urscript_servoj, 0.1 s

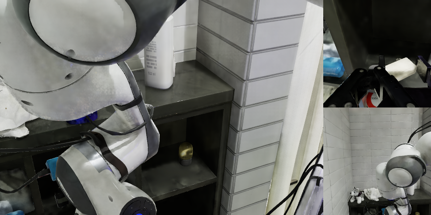R joints 37 67 -23 -115 -136 134 18, 575 -35 -149, 80 -40 -46, -45 -89 0, 50. Camera 71 422 441, 44 -74 -51, -86 -51 0
servoj([0.6534, 1.1743, -0.4013, -2.0014, -2.3675, 2.3370, 0.3162])
rq_move(110)

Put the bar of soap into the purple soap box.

servoj([0.7141, 0.9080, -0.4437, -2.2280, -2.1497, 2.4349, 0.1819])
rq_move(228)
